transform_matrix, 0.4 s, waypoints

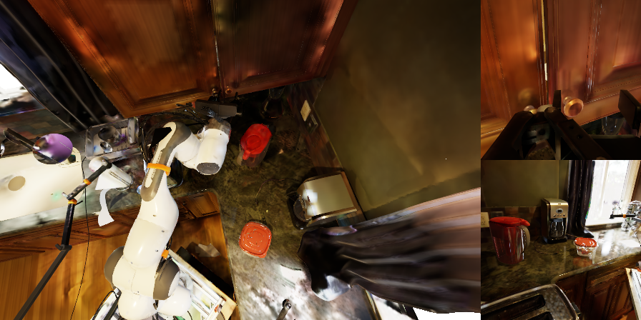R 751 182 632, 90 42 -15, 42 -91 0, 58. Camera 291 -193 1324, 34 23 -91, 57 -82 0
matrix: 0.133 0.424 0.896 0.751 0.061 -0.906 0.420 0.182 0.989 -0.002 -0.147 0.632; gripper: 0.058

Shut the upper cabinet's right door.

matrix: 0.162 0.371 0.915 0.712 0.062 -0.929 0.365 0.175 0.985 -0.002 -0.173 0.618; gripper: 0.083
